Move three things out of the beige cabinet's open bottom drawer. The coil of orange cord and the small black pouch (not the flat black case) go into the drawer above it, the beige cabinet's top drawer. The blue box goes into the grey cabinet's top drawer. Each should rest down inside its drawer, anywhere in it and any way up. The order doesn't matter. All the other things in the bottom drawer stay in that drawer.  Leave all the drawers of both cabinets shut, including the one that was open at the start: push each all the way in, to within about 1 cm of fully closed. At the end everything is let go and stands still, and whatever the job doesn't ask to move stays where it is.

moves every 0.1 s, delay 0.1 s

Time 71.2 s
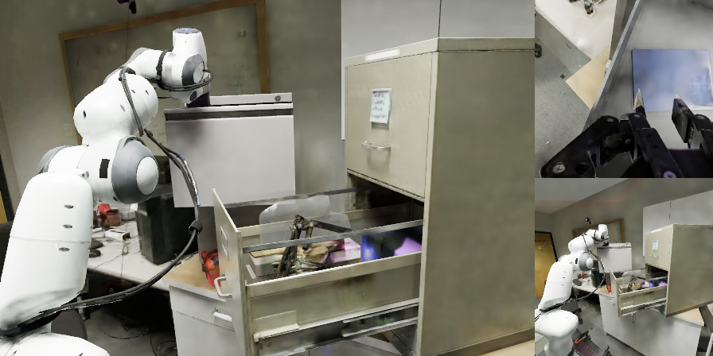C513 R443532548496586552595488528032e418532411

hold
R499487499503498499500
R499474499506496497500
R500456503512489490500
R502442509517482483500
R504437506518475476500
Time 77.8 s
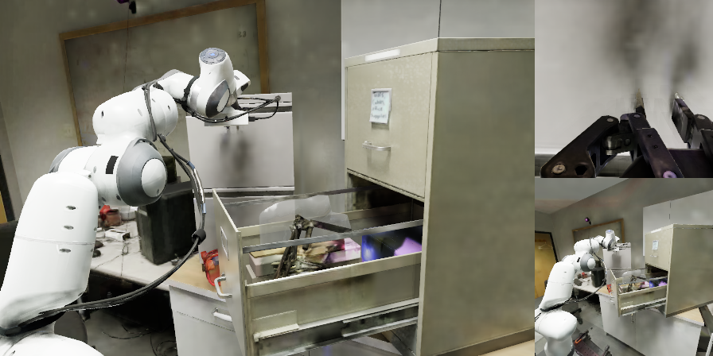C513 R466527565503561579400499505032e423533411

R505491528508501498500
R505491528509501498500
R505491528509501498500
R505491528509501498500
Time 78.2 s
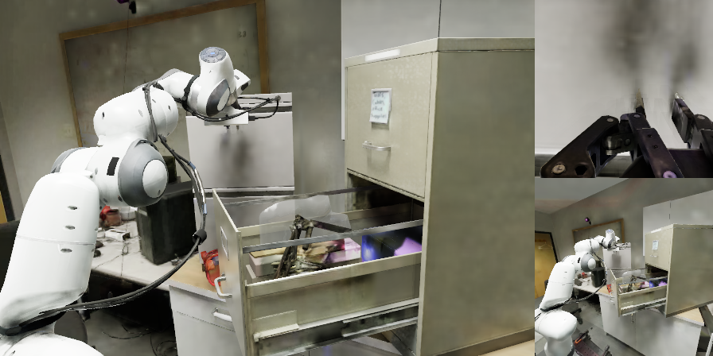C513 R466527565503561579400499505032e423533411

R505491528509501498500
R504492515509501498500
R503492503509501498500
R500494487507505499500
R497497472504508500500
R490504458498514502500
R485511447493519503500
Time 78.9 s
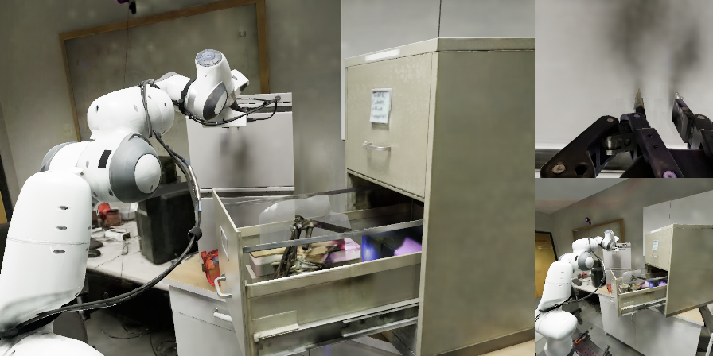C513 R466526563508558581401499510032e421529406

R482515444491522503500
R480519444491523503500
R481523444491524503500
R482526443491525504500
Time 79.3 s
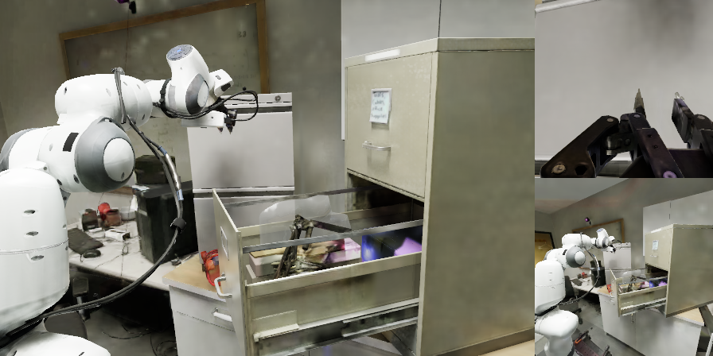C513 R461529550523565572405498533032e414522393

R481527440492526504500
R481528439492527503500
R479531433492529503500
R476533429493531503500
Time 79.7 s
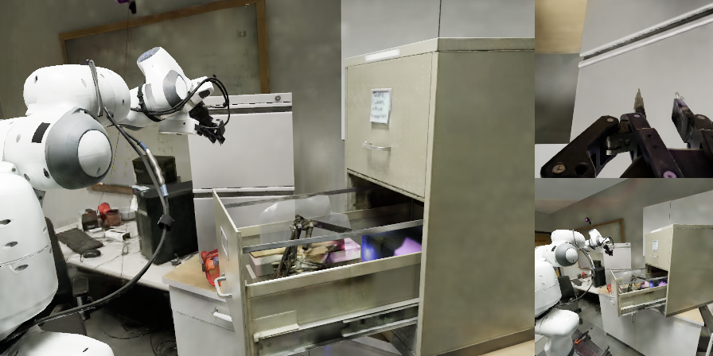C513 R457537533539573556419499558032e410517382

R475537422493532503500
R476541417494532503500
R480544414495529504500
R485546412496526504500
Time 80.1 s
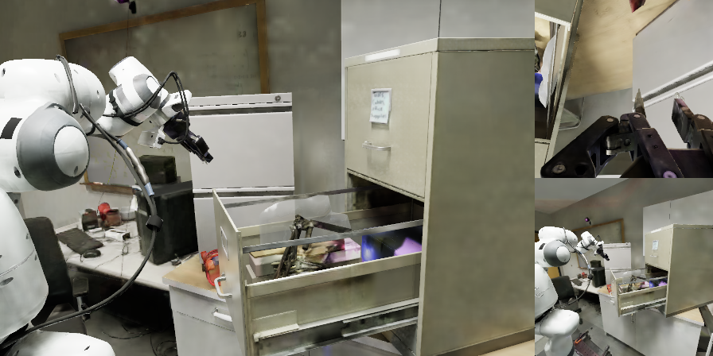C513 R450549512551579534443501582032e406515370

R492548414498522505500
R498549416499519505500
R507545428500514505500
R515541439500511505500
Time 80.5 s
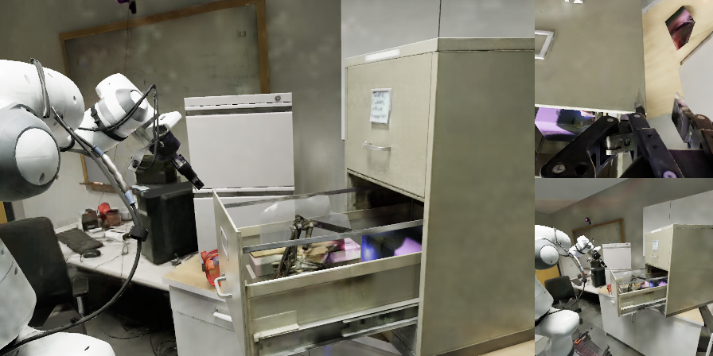C513 R449563488553583518465502594032e404515356

R520528461501506504500
R521517481502503504500
R518507498503500503500
R516502507502498502500
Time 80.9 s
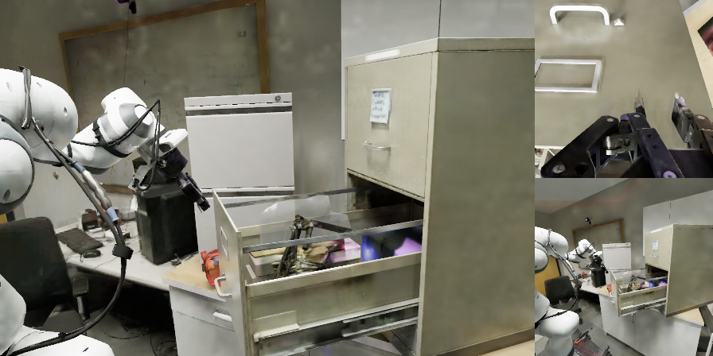C513 R456572474552585512475502597032e403516347

R514500511502497501500
R515499513501497501500
R518499515501496500500
R522499516500496500500
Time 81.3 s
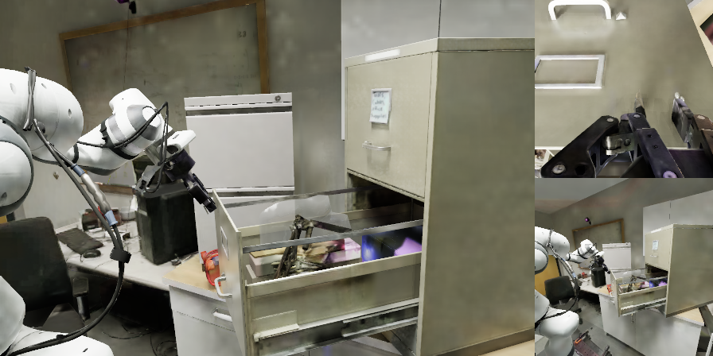C513 R459572474551585513476500597032e403516347

R532499519501497500500
R541499522501497500500
R554499525501498499500
R565499529500498498500
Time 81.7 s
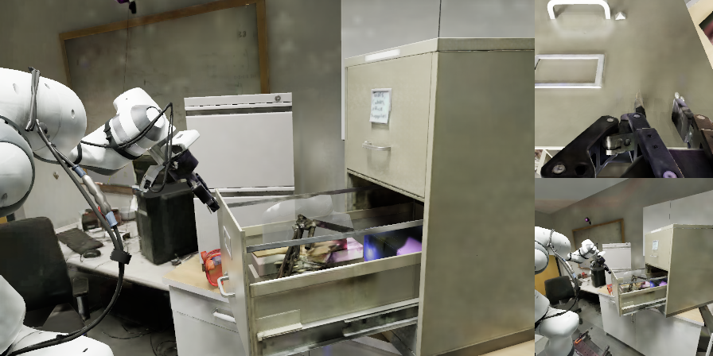C513 R462572474551585514474500597032e404516347

R575499531500498496500
R582499533500498495500
R586498534500498494500
R587498534500499493500
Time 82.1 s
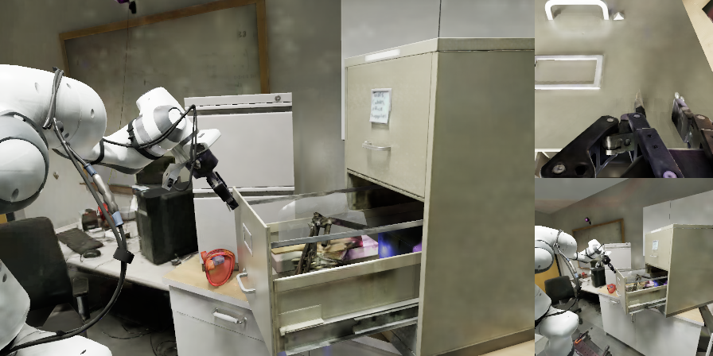C513 R475573478550585515474498597032e406515353

R587498534500499493500
R587498534500499492500
R586498533500498492500
R586497533500498492500
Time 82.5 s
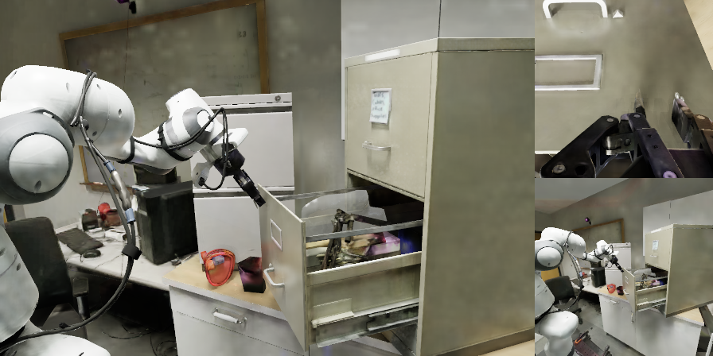C513 R493573483553583516475498597032e410515363

R586497533499498492500
R586497533499498492500
R586497533500498493500
R587498533500498493500
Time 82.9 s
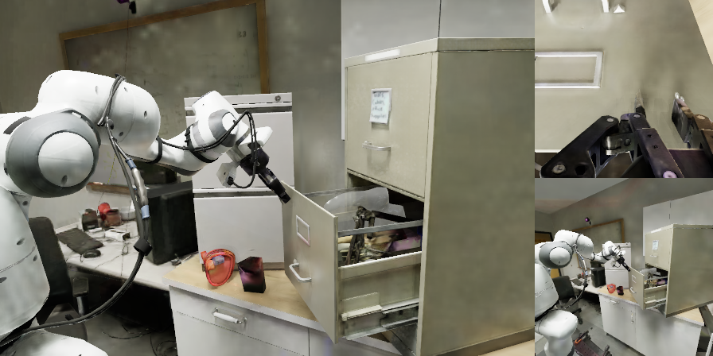C513 R510573488556581516474499597032e414516373

R587498533501498494500
R587498533501498493500
R587498533501498493500
R588498533501498493500
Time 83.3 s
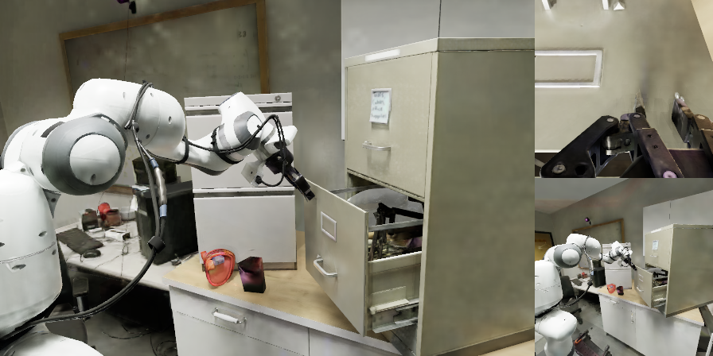C513 R527573493558579517474499597032e420520384

R585498532501498493500
R582498531501498493500
R572498528500498493500
R562498525500498494500
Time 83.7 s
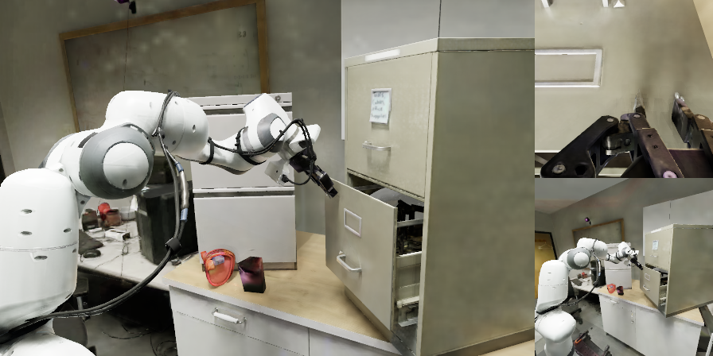C513 R544572498560578517474499597032e428525395

R552498522500498495500
R544498520500498496500
R537499518500498496500
R533499517500497497500
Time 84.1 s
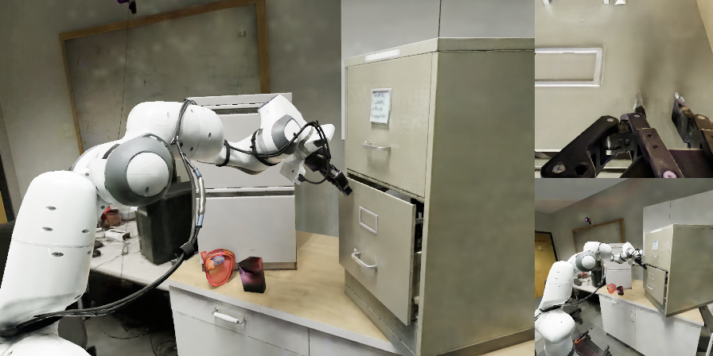C513 R554572501562576516475500597032e433531401

R530499516501497497500
R529499516501497498500
R528499515501497498500
R528499515501497497500
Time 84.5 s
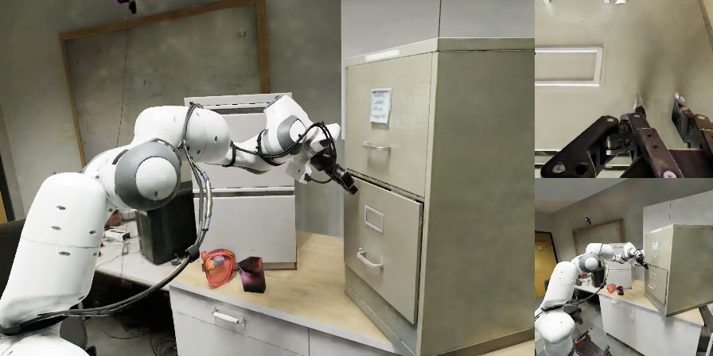C513 R558572502563576516475500597032e436533404

R529499515501497497500
R529499515501497497500
R529499515501497498500
R529499515501497498500
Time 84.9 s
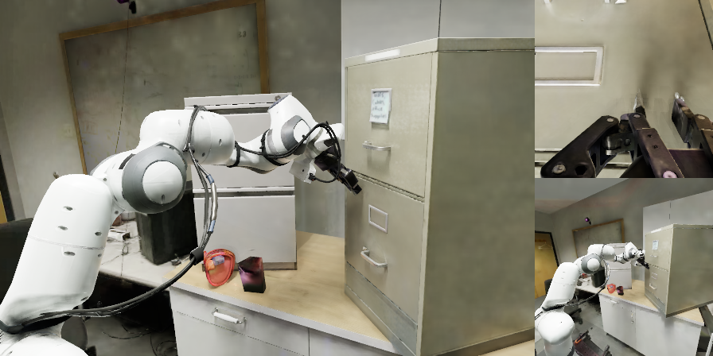C513 R561572503563576516475500597032e438535405

R526499515501497498500
R526499515501497497500
R526499515502497496500
R526499515503497495500
